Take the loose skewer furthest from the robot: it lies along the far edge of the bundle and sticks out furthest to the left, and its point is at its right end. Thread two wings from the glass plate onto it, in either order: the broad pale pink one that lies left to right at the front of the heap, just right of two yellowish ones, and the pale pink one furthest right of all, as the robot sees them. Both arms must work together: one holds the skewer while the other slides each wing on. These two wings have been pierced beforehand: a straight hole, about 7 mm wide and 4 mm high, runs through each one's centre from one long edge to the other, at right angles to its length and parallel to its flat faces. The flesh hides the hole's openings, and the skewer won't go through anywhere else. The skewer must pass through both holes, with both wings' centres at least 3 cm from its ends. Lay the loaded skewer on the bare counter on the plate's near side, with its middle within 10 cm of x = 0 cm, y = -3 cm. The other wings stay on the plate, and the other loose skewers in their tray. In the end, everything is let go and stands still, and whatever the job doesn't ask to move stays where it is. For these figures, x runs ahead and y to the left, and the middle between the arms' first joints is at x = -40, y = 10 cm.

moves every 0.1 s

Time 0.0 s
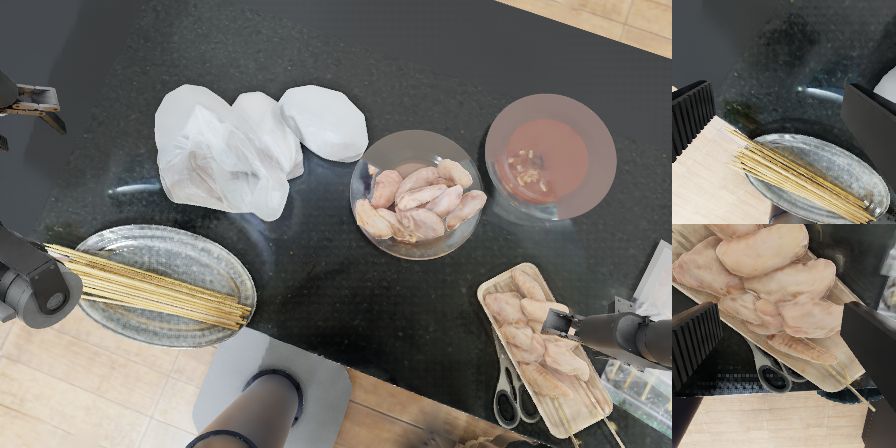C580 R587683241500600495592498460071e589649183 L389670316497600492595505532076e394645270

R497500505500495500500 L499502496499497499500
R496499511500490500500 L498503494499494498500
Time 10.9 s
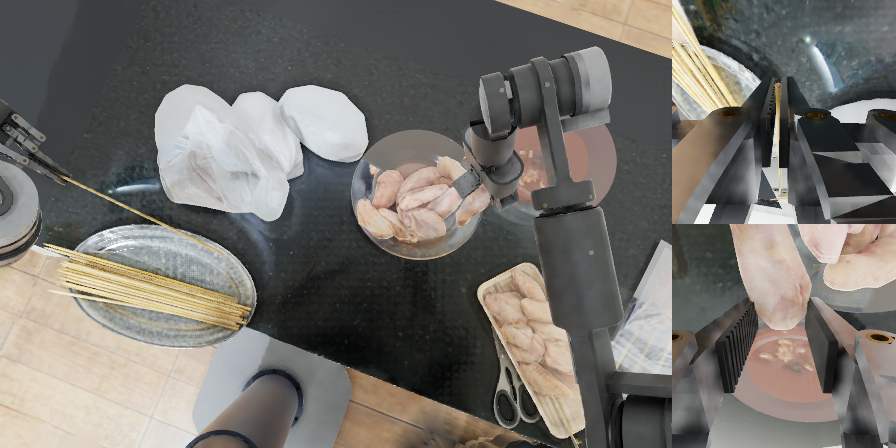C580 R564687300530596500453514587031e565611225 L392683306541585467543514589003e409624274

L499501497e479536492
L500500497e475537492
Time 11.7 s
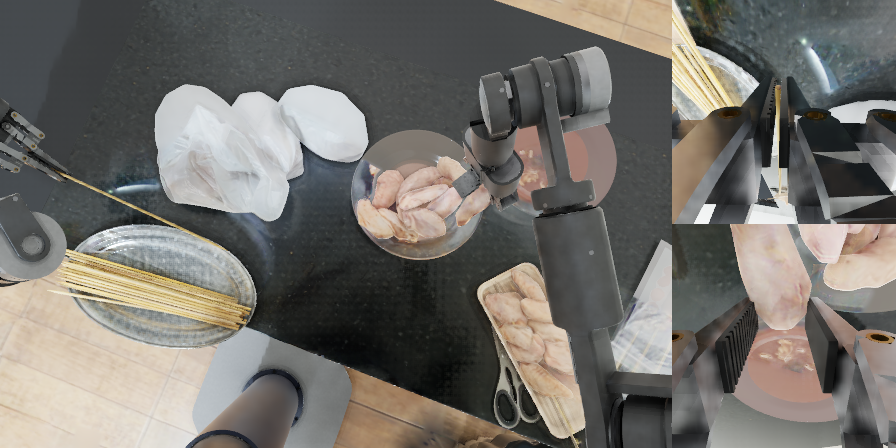C580 R564687300530596500453514587031e565611225 L392683307542585468541514590003e393643271

L500500493e449535492
L500500491498503501497e449532492
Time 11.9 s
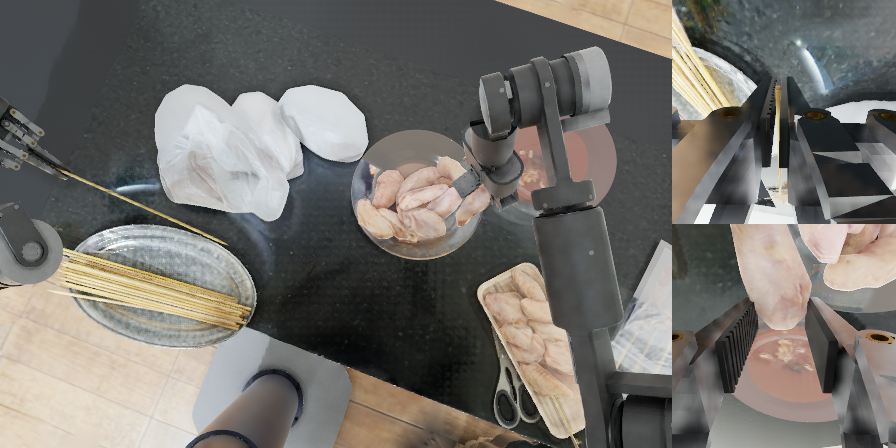C580 R564687300530596500453514587031e565611225 L392683308542585469540513591003e388646270

L501500488498504501497
L500501486497504501497
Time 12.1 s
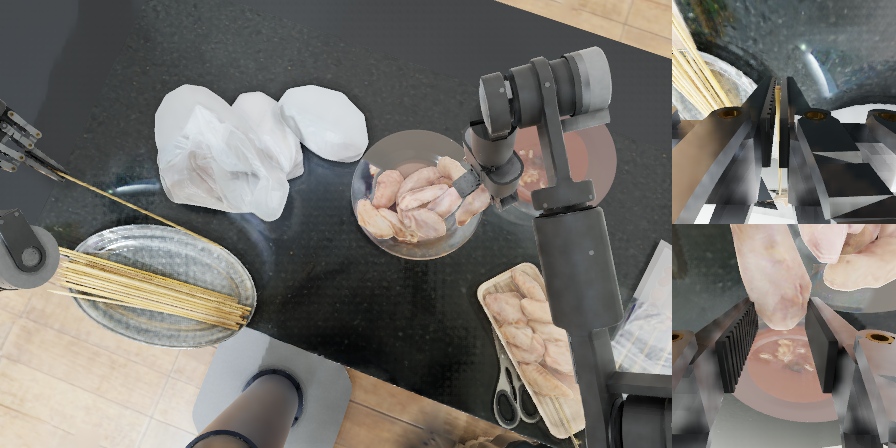C580 R564687300530596500453514587031e565611225 L391683307541585468541514590003e385648270

L503500493e472516495
L504499493e472515496
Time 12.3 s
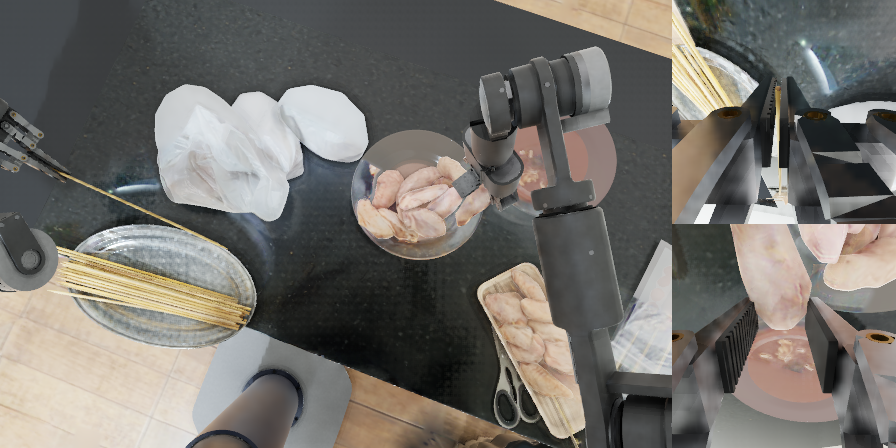C580 R564687300530596500453514587031e565611225 L391683307542585468541514590003e383649270

L500500491498503501497
L501500490498503501497
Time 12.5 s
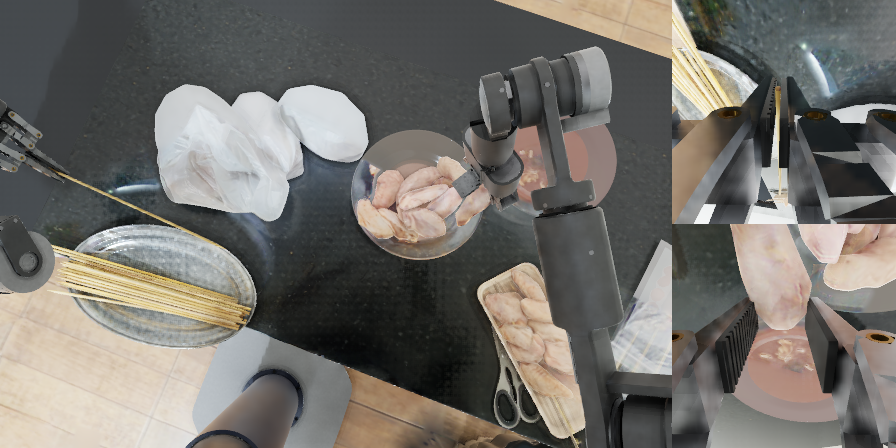C580 R564687300530596500453514587031e565611225 L391683307541585468541514590003e381651269

L503499490498503500497
L503499493498502500497
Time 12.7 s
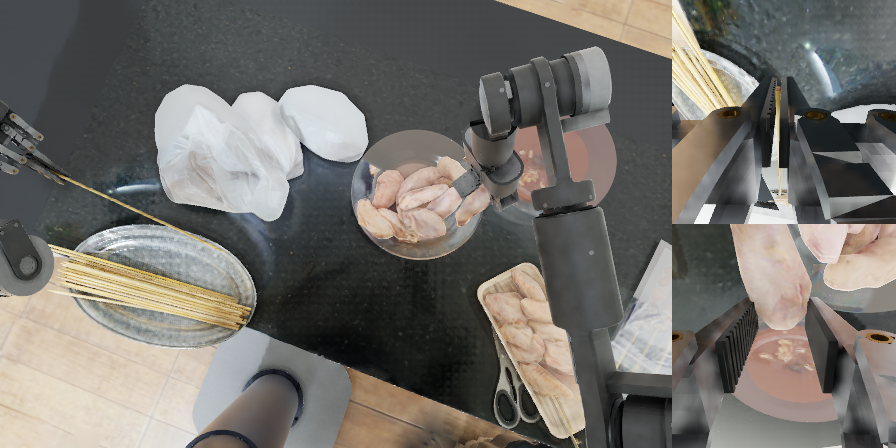C580 R564687300530596500453514587031e565611225 L391683306540585467542515590003e380651269

L503499496
L503499497
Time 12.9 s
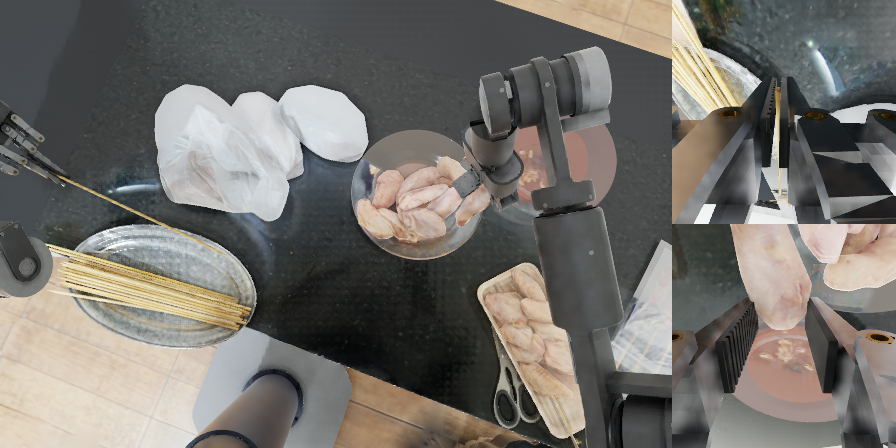C580 R564687300530596500453514587031e565611225 L391683305540585466542516589003e379652269

L502499498
hold
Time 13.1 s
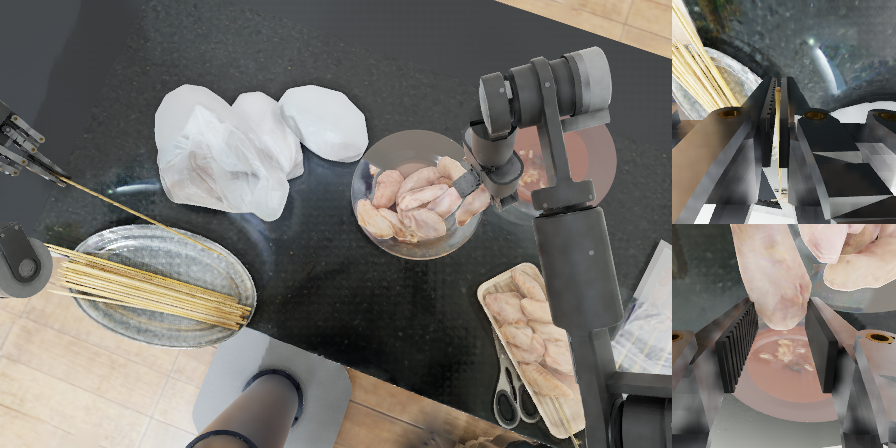C580 R564687300530596500453514587031e565611225 L392683305540585466543516589003e379652269

hold
hold
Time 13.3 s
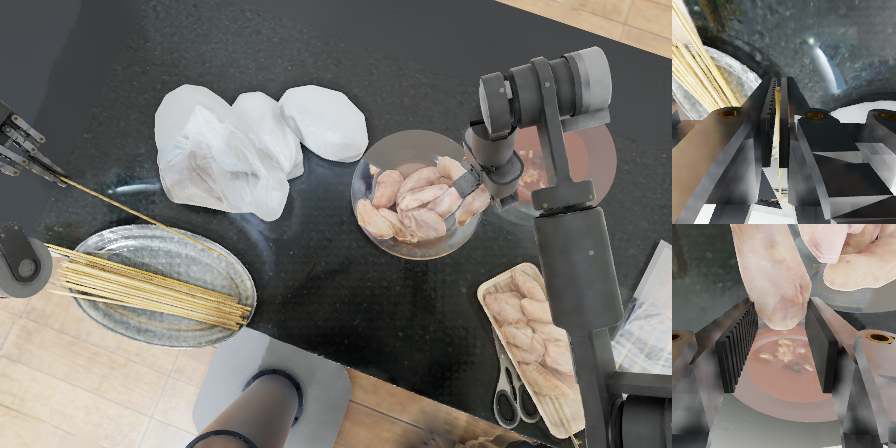C580 R564687300530596500453514587031e565611225 L392683305540585466543516589003e379652269

hold
R496502495499498501490 L508500499
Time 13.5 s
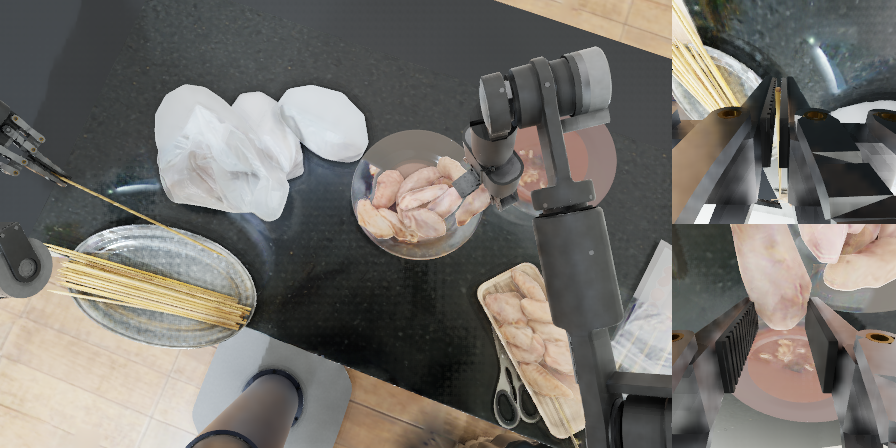C580 R563687300529596500453514587031e566612224 L392683305540585466543516589003e379652269

R492503489499497502490 L516501498
R483501479499493504490 L531501494
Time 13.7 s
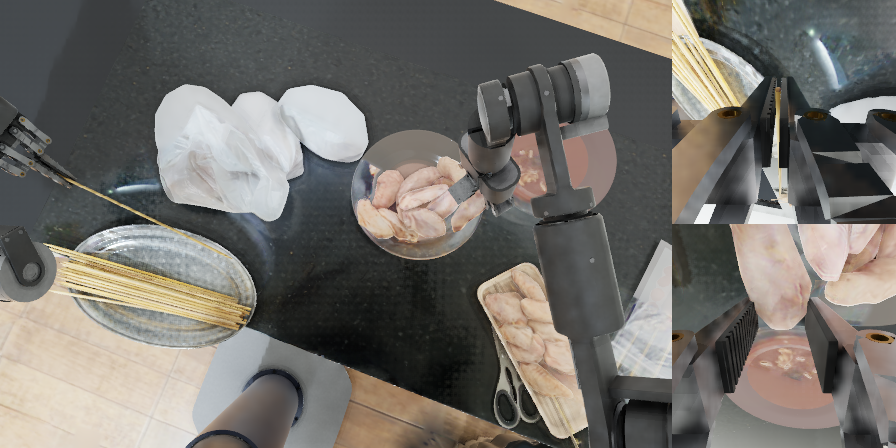C580 R560687297527596500449514585031e568614223 L396683304540585465543516589003e382652267

R475498472498490506490 L543500491
R469497464498488507490 L555499488
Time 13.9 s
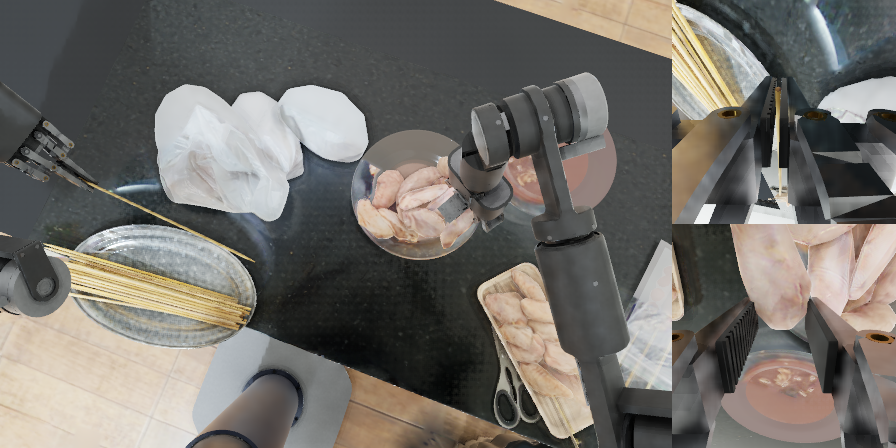C580 R553686290522598501442512580031e572618220 L406683302540585466542516589003e388652264

R463496458498485509490 L563499487500501498497e529501481
R461496457498484509490 L566499485e526501481
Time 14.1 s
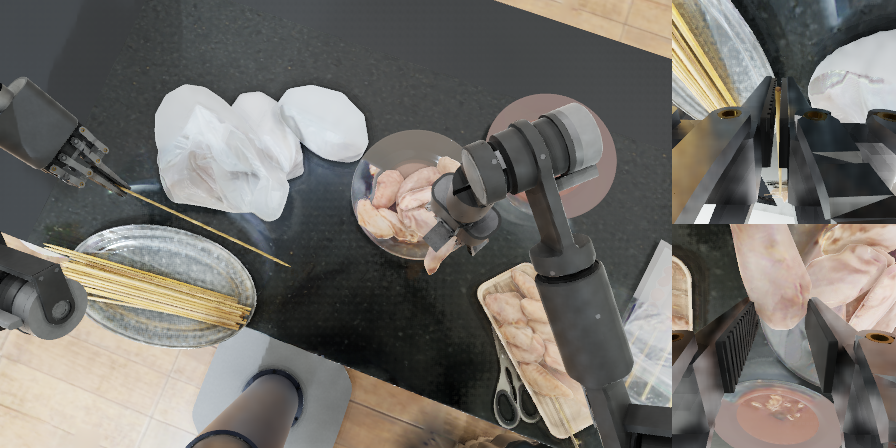C580 R545685281515599501432509573031e575622216 L419683300541585466542516589003e394652261

R461495457498485509490 L563500484500502499497
R464496461498486509490 L557500486
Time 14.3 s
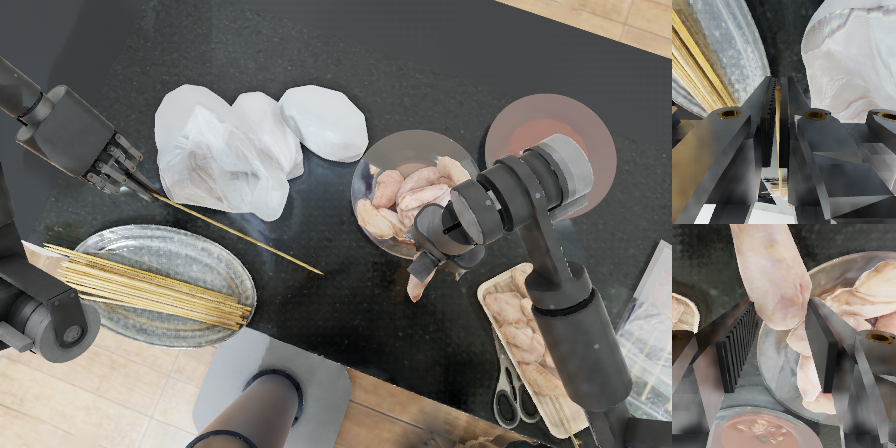C580 R536684272508600501424505565031e578625213 L432683297541585466543515589003e399652257

R467496464498487508490 L550500487499502500497
R471498476498491505490 L533500491e497504498
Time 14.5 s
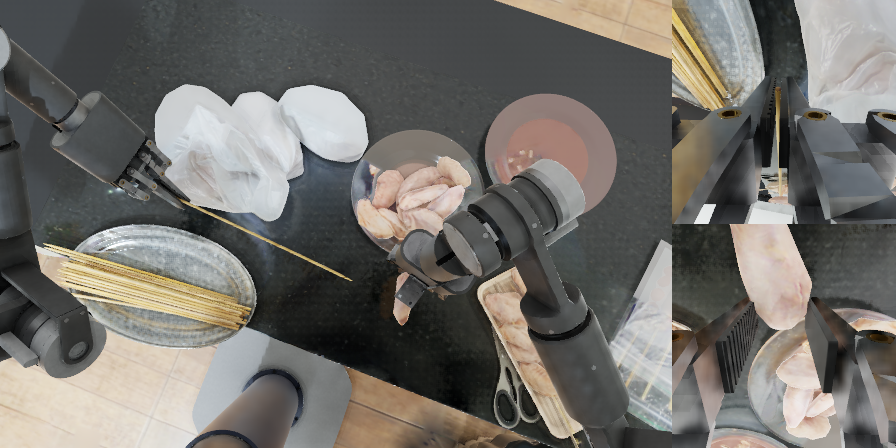C580 R530683265502600499418502558031e578628211 L442683295541584465543516589003e401652255

R474499488499495503490 L518501495e493505501
R480499500 L506502498
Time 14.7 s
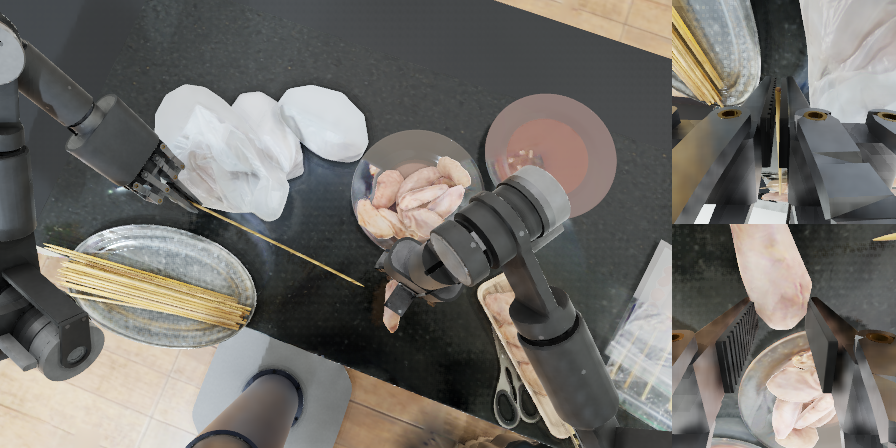C580 R525683263501600499417501556031e576629211 L445683294540584465544516588003e400652256

R486499508
R492499506 Le490504504
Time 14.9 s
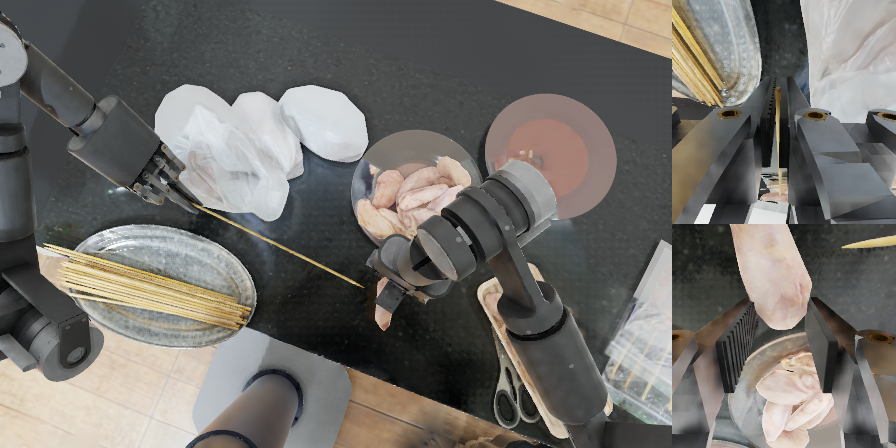C580 R523683265500600499417501555031e574629212 L445683293540584464544516588003e400653256

R497499502 Le491504504
L498501500
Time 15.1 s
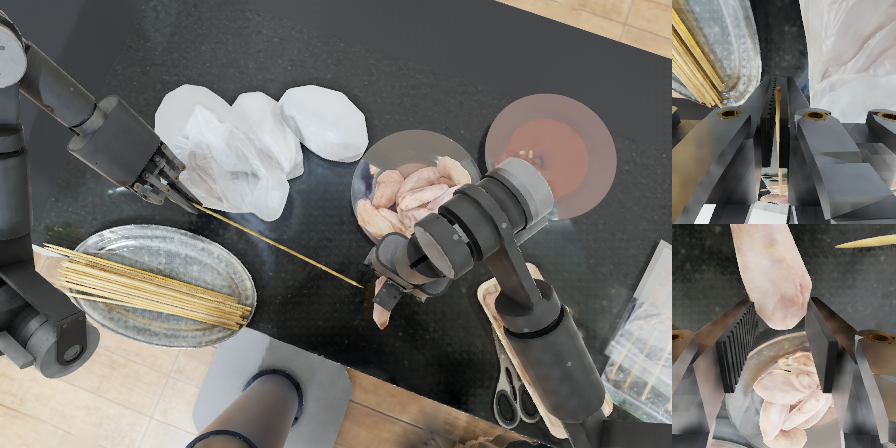C580 R522682265500600499417501555031e574628213 L445684294540585465544516588003e398653256

hold
hold
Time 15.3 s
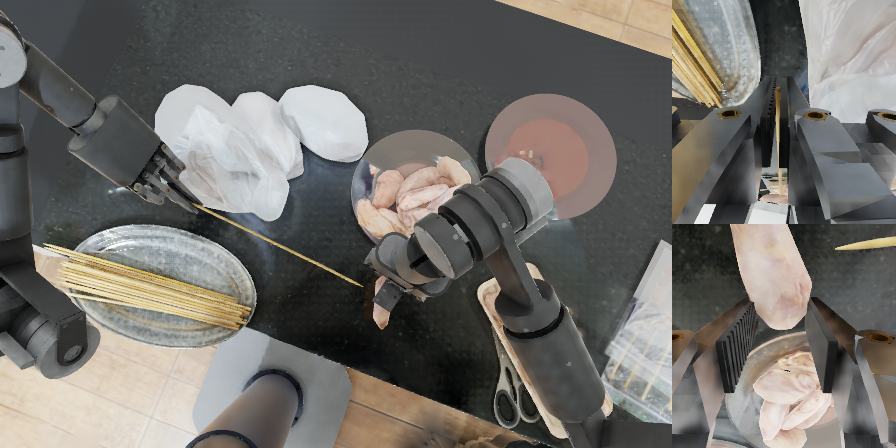C580 R522682265500600499417501555031e574628213 L445684294540585465544516588003e398653256

hold
hold
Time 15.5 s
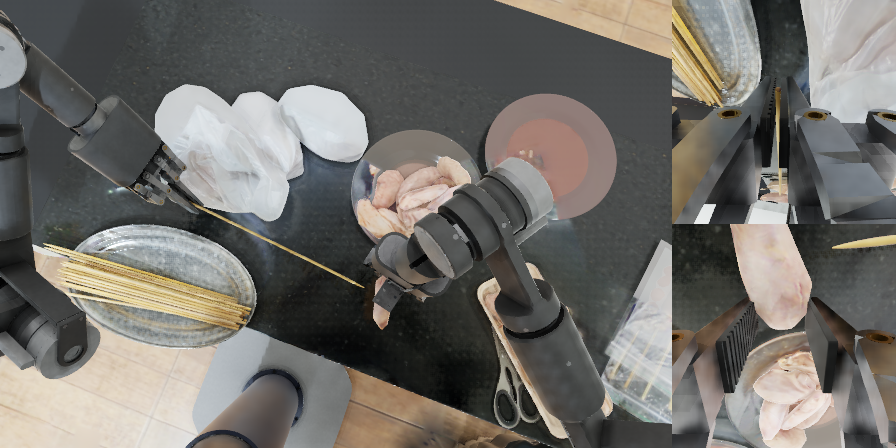C580 R522682265500600499417501555031e574628213 L445683294540584464544516588003e398653256

hold
hold
